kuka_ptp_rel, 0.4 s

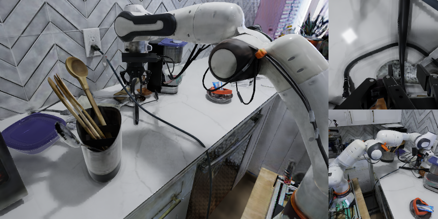R joints -9 48 1 -51 5 93 32, 729 -91 65, -12 10 -99, 67 74 -1, 40. Camera 152 508 483, 48 -70 -53, -80 -60 6

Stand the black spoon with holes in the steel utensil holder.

PTP_REL {A1 -0.19, A2 0.23, A3 0.09, A4 0.21, A5 0.20, A6 -0.19, A7 -0.17}
GRIP(39.6)
